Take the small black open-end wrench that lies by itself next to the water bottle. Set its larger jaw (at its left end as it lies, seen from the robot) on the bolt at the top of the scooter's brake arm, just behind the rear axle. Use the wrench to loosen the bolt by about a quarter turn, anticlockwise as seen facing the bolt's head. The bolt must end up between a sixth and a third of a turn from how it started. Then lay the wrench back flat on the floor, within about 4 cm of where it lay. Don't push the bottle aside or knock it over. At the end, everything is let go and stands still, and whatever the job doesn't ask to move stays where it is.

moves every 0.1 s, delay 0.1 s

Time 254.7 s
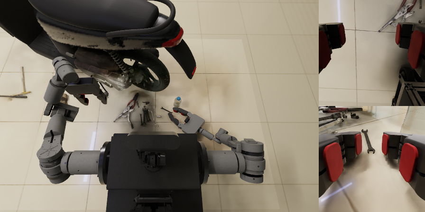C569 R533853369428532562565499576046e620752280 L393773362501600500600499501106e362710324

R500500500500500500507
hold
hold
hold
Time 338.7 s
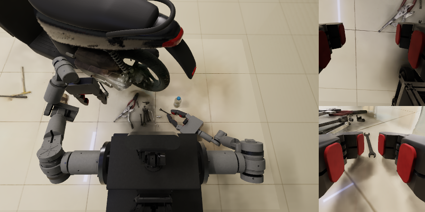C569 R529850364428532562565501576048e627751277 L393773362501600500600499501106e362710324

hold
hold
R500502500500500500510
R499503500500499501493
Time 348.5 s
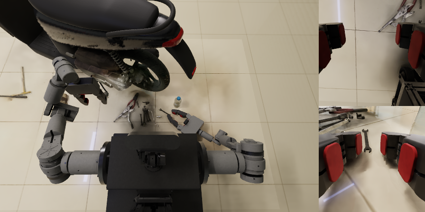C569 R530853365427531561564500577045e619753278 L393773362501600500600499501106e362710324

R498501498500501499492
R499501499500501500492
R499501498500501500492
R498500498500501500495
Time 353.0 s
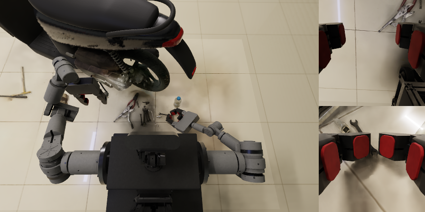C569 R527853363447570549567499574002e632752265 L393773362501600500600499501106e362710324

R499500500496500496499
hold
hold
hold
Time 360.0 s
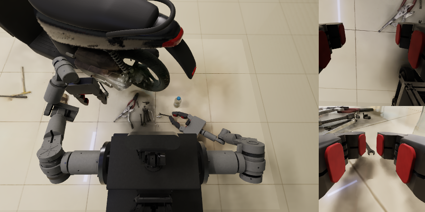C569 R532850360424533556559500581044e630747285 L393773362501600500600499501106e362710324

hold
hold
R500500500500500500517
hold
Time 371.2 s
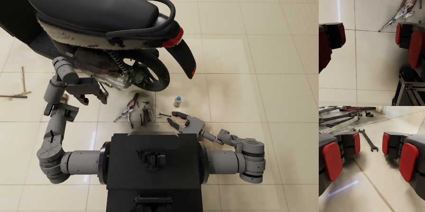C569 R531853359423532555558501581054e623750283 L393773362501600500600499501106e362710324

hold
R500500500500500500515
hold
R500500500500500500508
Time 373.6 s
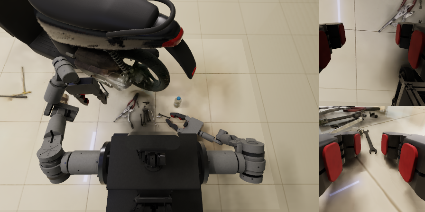C569 R527853356422532553557501582044e623751284 L393773362501600500600499501106e362710324

R499500496500499500516
R500501498
R499500499500500500508
R499500498
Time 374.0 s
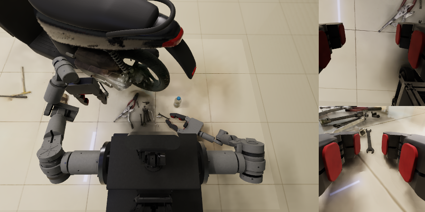C569 R527852355421532553556501583053e623750283 L393773362501600500600499501106e362710324

R500501497
R499500498500499500514
R499500497
R499500497500499500508
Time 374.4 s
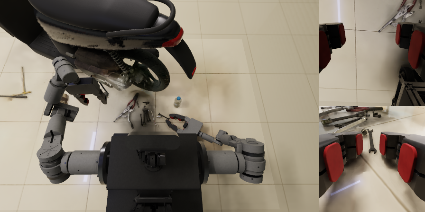C569 R526853354421532552555501583048e623750283 L393773362501600500600499501106e362710324

R499500498
R499500497
R500501498500500500513
R499501498
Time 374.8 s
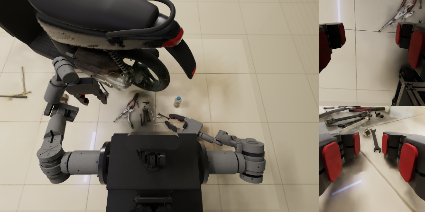C569 R525853353420532551554501584052e623750283 L393773362501600500600499501106e362710324

R499500497500499500505
R499500497500499500509
R499500497
R500500499500500500513
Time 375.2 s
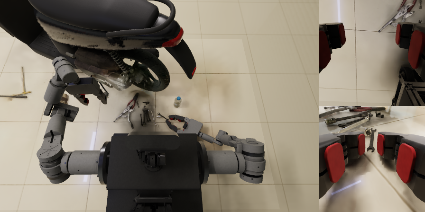C569 R525852352420532551554501584045e623750283 L393773362501600500600499501106e362710324

hold
hold
R500500500500500500514
hold
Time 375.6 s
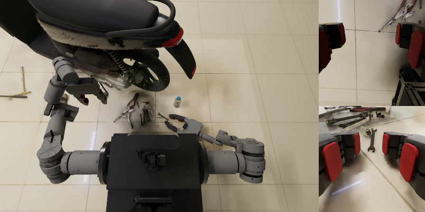C569 R525852352420532551554501584052e623750283 L393773362501600500600499501106e362710324

R500500500500500500506
R499500500500500500514
hold
R500500500500500500508
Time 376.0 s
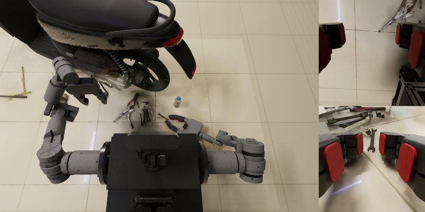C569 R525853352420532551554501584048e623750283 L393773362501600500600499501106e362710324

hold
hold
R500500500500500500514
hold
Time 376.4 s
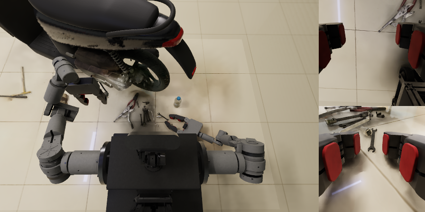C569 R525852352420532551554501584055e623750283 L393773362501600500600499501106e362710324

hold
R500500500500500500516
hold
R500500500500500500506
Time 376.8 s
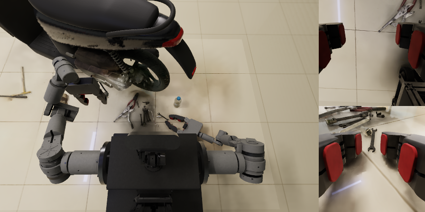C569 R525853352420532551554501584046e623750283 L393773362501600500600499501106e362710324

R500500500500500500512
hold
R500500500500500500512
hold
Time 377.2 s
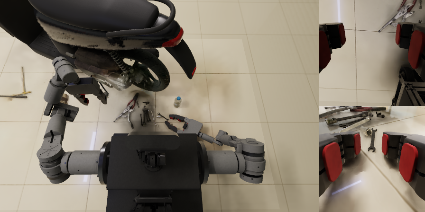C569 R525853352420532551554501584055e624750283 L393773362501600500600499501106e362710324

hold
R500500500500500500514
hold
hold
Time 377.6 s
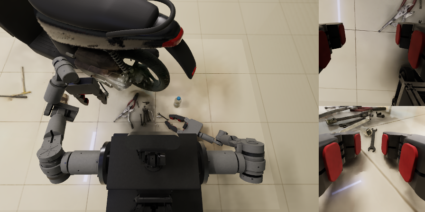C569 R525853352420532551554501584044e624750283 L393773362501600500600499501106e362710324

R500500500500500500516
hold
R500500500500500500506
R499500500500500500511
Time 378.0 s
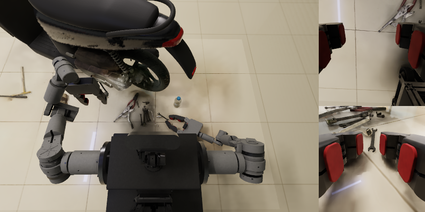C569 R525853352420532551554501584050e624750283 L393773362501600500600499501106e362710324

hold
R500500500500500500512
hold
hold
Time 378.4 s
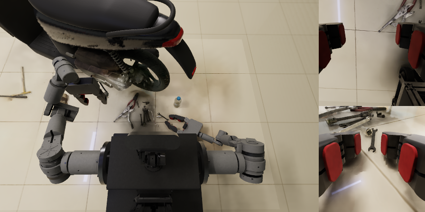C569 R525853352420532551554501584044e624750283 L393773362501600500600499501106e362710324

R500500500500500500516
hold
R500500500500500500508
R500500500500500500505
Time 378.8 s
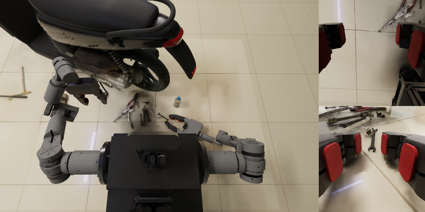C569 R525853352420532551554501584053e623750283 L393773362501600500600499501106e362710324

hold
R500500500500500500514
hold
hold
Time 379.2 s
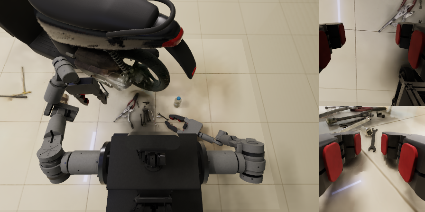C569 R525853352420532551554501584045e623750283 L393773362501600500600499501106e362710324

R500500500500500500514
hold
R500500500500500500507
hold
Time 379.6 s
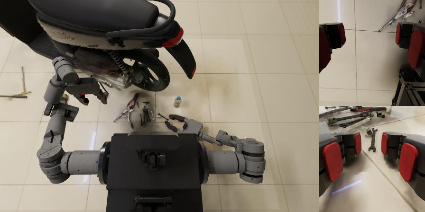C569 R525853352420532551554501584053e623750283 L393773362501600500600499501106e362710324

hold
R500500500500500500513
hold
hold
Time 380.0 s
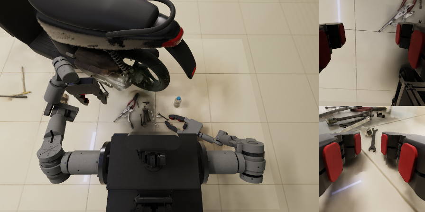C569 R525853351420532551554501584045e623750283 L393773362501600500600499501106e362710324

R500500500500500500514
hold
R500500500500500500507
hold
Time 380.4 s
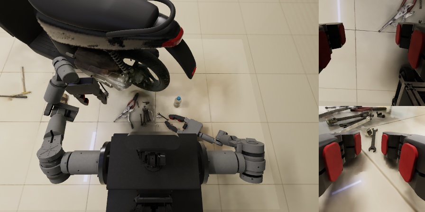C569 R525853351420532551554501584053e623750283 L393773362501600500600499501106e362710324

hold
R500500500500500500514
hold
hold
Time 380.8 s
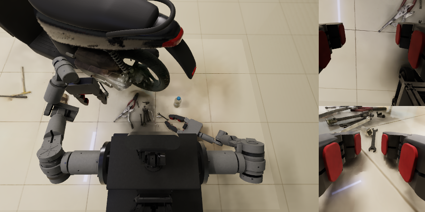C569 R525853351420532551554501584045e623750283 L393773362501600500600499501106e362710324

R500500500500500500514
hold
R500500500500500500508
hold
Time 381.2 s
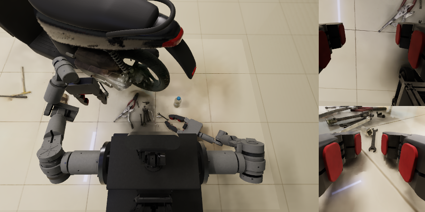C569 R525853351420532551554501584053e623750283 L393773362501600500600499501106e362710324

hold
R500500500500500500513
hold
hold
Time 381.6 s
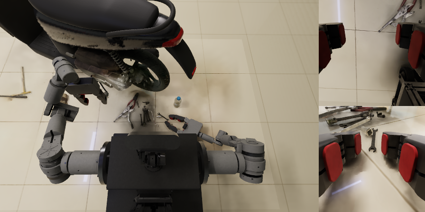C569 R525853351420532550554501584045e623750283 L393773362501600500600499501106e362710324

R500500500500500500514
hold
R500500500500500500507
R500500500500500500505
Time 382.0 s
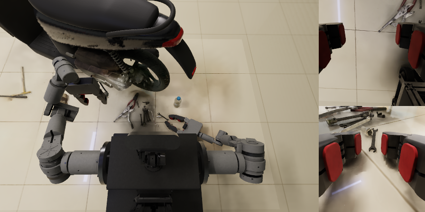C569 R525853351420532550554501584052e623750283 L393773362501600500600499501106e362710324

hold
R500500500500500500511
R500500501
R500499502
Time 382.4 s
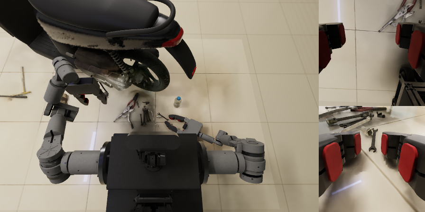C569 R525853351420532551554501584045e623750283 L393773362501600500600499501106e362710324

R500500503500501500515
R500500502
R500500502500501500510
R500500503
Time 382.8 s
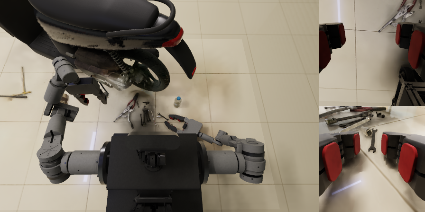C569 R525853352420532551554501584051e623750283 L393773362501600500600499501106e362710324

R500500503500500500506
R500501502500500500508
hold
R500501500
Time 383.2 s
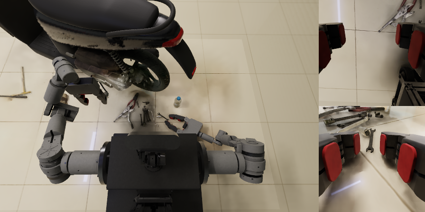C569 R525853353421532552555501584053e623751283 L393773362501600500600499501106e362710324

R500502500
R500501500500500500508
hold
hold
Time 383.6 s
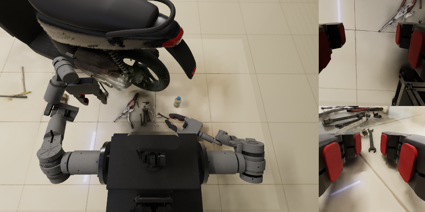C569 R525853354421532552555501583049e622751283 L393773362501600500600499501106e362710324

R501501500500500500507
hold
R500500500500500500511
hold
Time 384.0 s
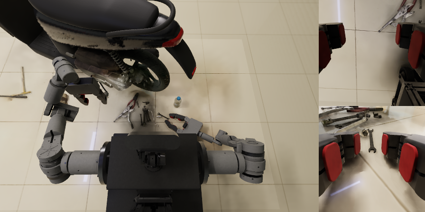C569 R525853354421532552555501583049e622751283 L393773362501600500600499501106e362710324

R500500500500500500506
hold
hold
R500500500500500500505
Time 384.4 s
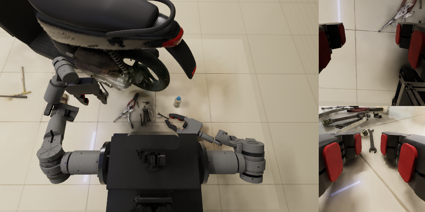C569 R525853354421532552555501583051e622751283 L393773362501600500600499501106e362710324

hold
R500500500500500500512
hold
R500500500500500500507
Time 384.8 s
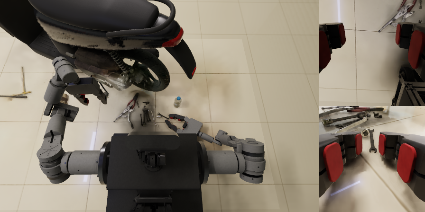C569 R525853354421532552555501583049e622751283 L393773362501600500600499501106e362710324

hold
hold
R500500500500500500506
hold
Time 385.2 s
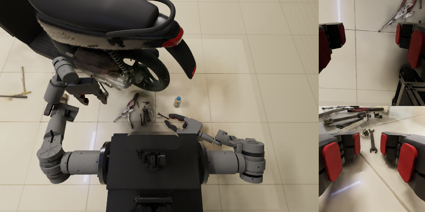C569 R525853354421532552555501583048e622751283 L393773362501600500600499501106e362710324

R500500500500500500507
hold
hold
R500500500500500500510
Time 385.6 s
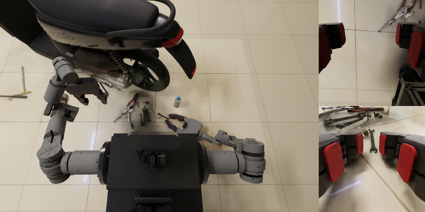C569 R525853354421532552555501584048e622751283 L393773362501600500600499501106e362710324

hold
R500500500500500500508
hold
hold
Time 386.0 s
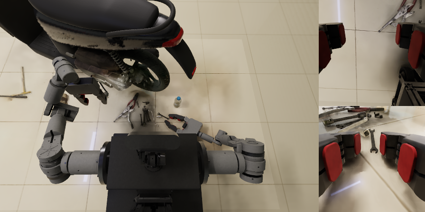C569 R525853354421532552555501584051e622751283 L393773362501600500600499501106e362710324

hold
hold
hold
R500500500500500500505
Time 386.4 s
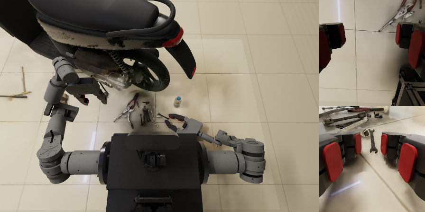C569 R525853354421532552555501584051e622751283 L393773362501600500600499501106e362710324

hold
R500500500500500500507
hold
hold
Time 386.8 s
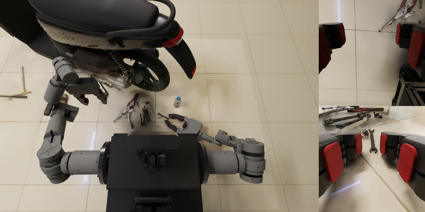C569 R525853354421532552555501583047e622751283 L393773362501600500600499501106e362710324

R500500500500500500507
hold
R500500500500500500506
hold
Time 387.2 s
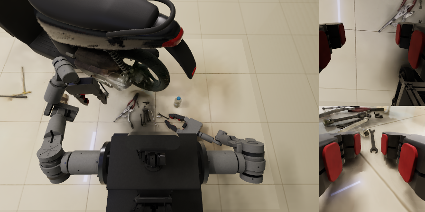C569 R525853354421532552555501584052e622751283 L393773362501600500600499501106e362710324

hold
R500500500500500500511
hold
R500500500500500500506
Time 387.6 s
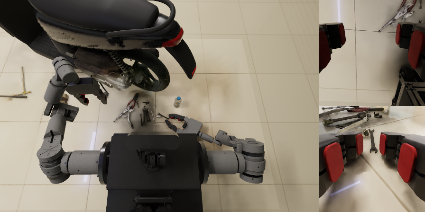C569 R525853354421532552555501583048e622751283 L393773362501600500600499501106e362710324

hold
hold
R500500500500500500511
hold
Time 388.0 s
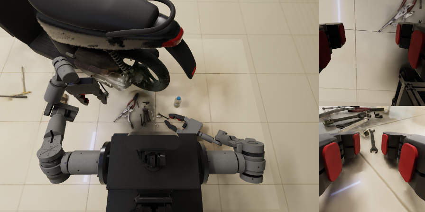C569 R525853354421532552555501583051e622751283 L393773362501600500600499501106e362710324

hold
hold
hold
R500500500500500500509
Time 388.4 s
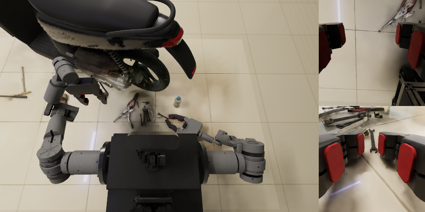C569 R525853354421532552555501584047e622751283 L393773362501600500600499501106e362710324

hold
R500500500500500500505
R500500500500500500506
hold
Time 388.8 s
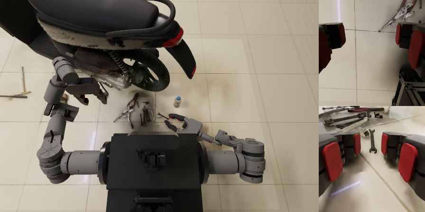C569 R525853354421532552555501584046e622751283 L393773362501600500600499501106e362710324

R500500500500500500512
hold
R500500500500500500506
hold
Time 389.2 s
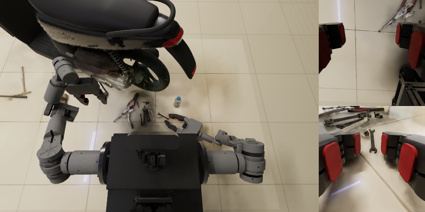C569 R525853354421532552555501584052e622751283 L393773362501600500600499501106e362710324

R500501500
R500501501500500500512
hold
R500501500
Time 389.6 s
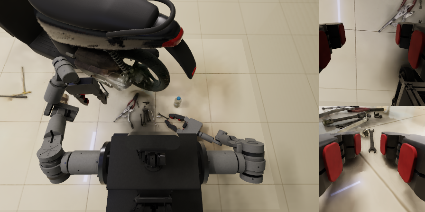C569 R525853354421532552555501583051e621751283 L393773362501600500600499501106e362710324

hold
hold
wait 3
R501501501500500500460
R501502502500500500460
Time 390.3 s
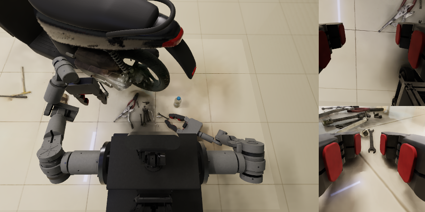C569 R525853354421532552555501583033e621751283 L393773362501600500600499501106e362710324

R501501503500499500494
R501500503
R501500503
R501500502
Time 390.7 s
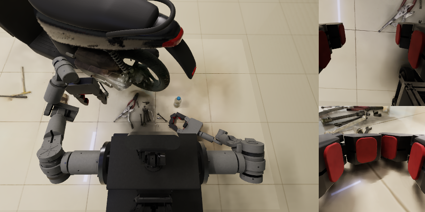C569 R526854355421532552555501584000e619752283 L393773362501600500600499501106e362710324

hold
hold
hold
hold
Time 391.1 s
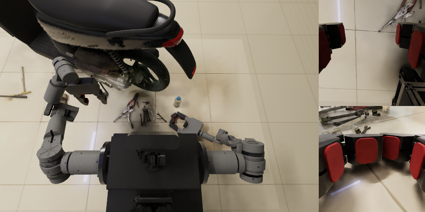C569 R527854355421532552555501584000e620752283 L393773362501600500600499501106e362710324

hold
R500496500
R500491500
R500489500500500499520
R503489502500501499520
R501493500500501500540
